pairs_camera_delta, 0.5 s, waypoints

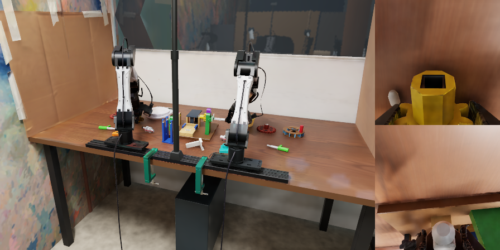R 218 -27 1458, -54 73 42, -31 29 -90, 20. L -290 -33 1614, 4 78 62, -19 62 -76, 49. Camera 575, 0 -93 -36

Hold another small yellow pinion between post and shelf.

R: rotation rx=+0.1 ry=-0.1 rz=-0.1 grip=-20 | L: position x=+5 y=+0 z=+1 rotation rx=+0.3 ry=-0.2 rz=-0.8 grip=-12
